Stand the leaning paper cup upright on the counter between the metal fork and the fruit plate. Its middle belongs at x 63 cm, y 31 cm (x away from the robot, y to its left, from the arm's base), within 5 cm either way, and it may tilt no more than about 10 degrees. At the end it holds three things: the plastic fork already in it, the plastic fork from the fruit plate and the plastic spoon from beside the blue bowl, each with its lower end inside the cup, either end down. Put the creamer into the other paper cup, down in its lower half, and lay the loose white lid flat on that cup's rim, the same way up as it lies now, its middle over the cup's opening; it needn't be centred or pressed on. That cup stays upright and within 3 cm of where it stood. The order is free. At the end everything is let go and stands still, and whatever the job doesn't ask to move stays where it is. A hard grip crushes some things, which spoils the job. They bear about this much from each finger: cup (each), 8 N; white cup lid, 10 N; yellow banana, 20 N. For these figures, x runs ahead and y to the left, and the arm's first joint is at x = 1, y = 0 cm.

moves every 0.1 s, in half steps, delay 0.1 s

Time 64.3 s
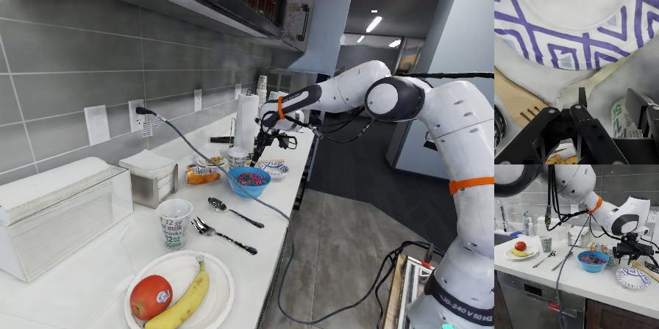C524 R522616503473596507480501402044e603515404

R505536490495548486500
R509520490495548484500
R507508490497542484500
R506508492499526490500
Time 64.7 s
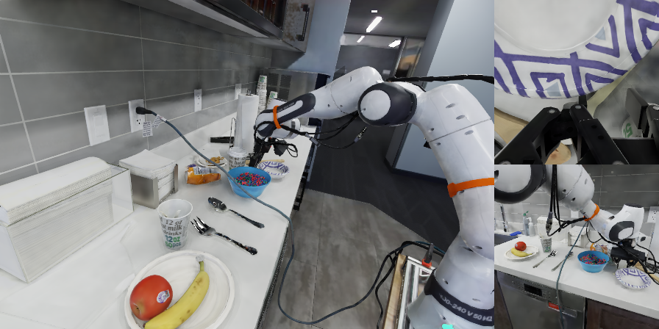C524 R521622502478597509462500408044e600518405

R510512497498516492500
R514518497498508494500
R516520497498504496500
R512516497
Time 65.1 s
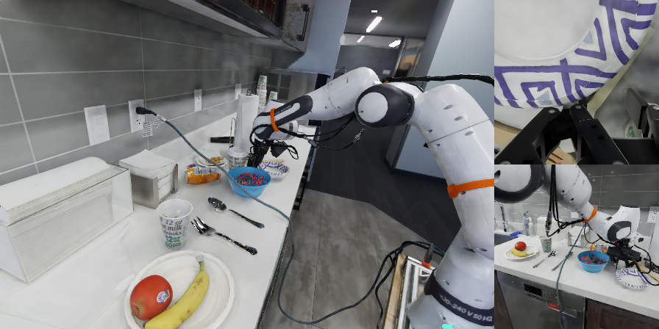C524 R521624502481598510455500411044e598519403

R510512497
R510512497
R510512497
R510512497
R510512497
R510512497
R510512497
R510512497500502496460
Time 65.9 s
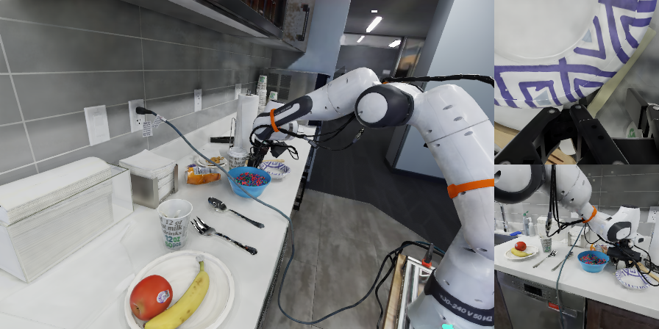C524 R522624502482598510454500411044e598519403

R510512497500502496460
R510508495500502496460
R512510495500502496470
R514512495500500496480
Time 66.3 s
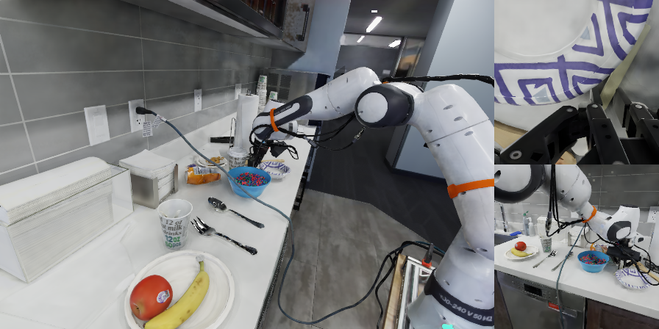C524 R521624501481598510454500411015e597519403

R514512495500500496490
R514512495500500496490
R514512495500500496490
R514512495
R514512495
R514512495
R514512495
R514512495
R514512495
R514512495
R514512495
R514512495
R514512495
R514512495
R514512495
R514502497
R512492499
R515480489500506496490
R519466481498510496490
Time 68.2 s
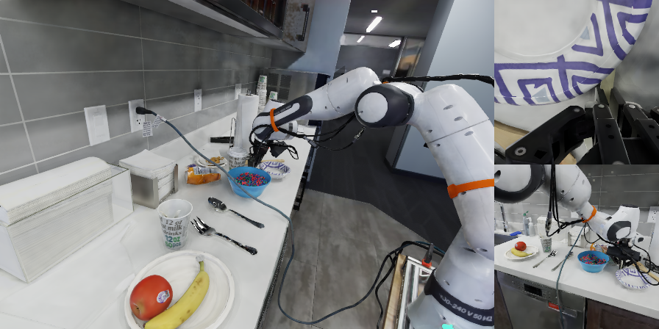C524 R521624502482598510454500411010e597518403

R524440467498530496490
R531414454498546498490
R544380459498534498490
R556356467498516498490
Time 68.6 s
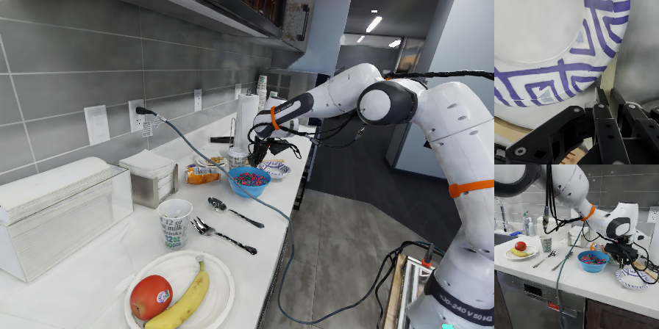C524 R523621502483598512444501417010e597517401

R570334470494502498490
R578322468488494495490
R558326429468514492490
R536332392452532491490
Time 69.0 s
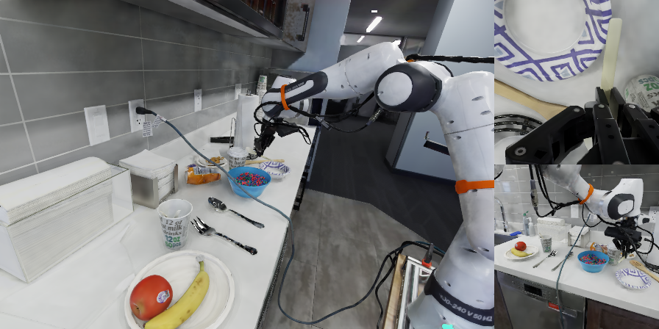C524 R529598500485598512437500422010e603505395

R484368359448542491490
R437402338452542493490
R402438326456540495490
R388458321458538496490
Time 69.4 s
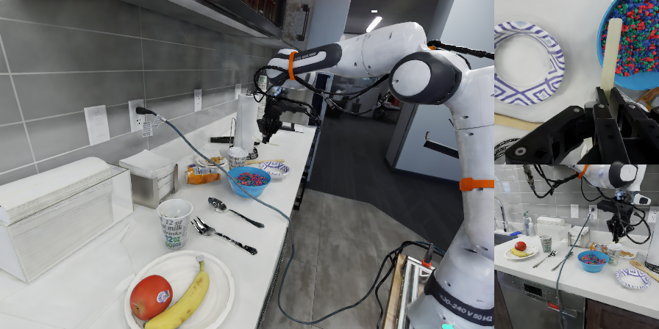C524 R529579483490599492423487437010e605500390

R388462321458538496490
R392458323458538496490
R394456328458536496490
R394456330460536494490
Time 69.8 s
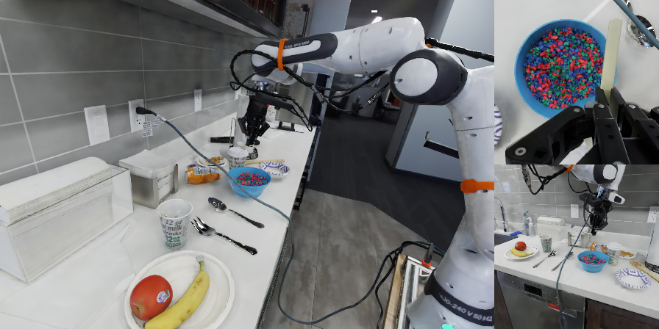C524 R512575457490597476412480457010e601500386

R394462328454542493490
R396470326448548491490
R400480324442552491490
R404486324440554491490
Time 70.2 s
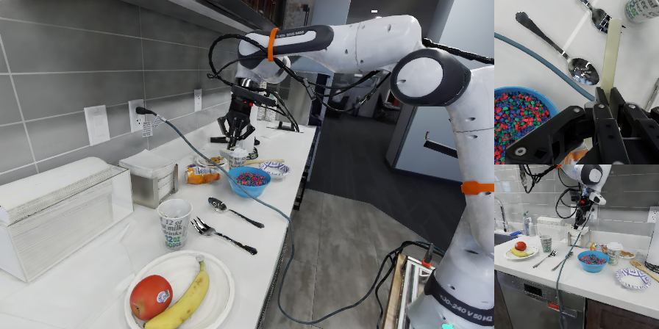C524 R495572432486590459404477482010e597501383

R406492320438556490490
R408494318438558490490
R408494318440560491490
R410494319442560491490
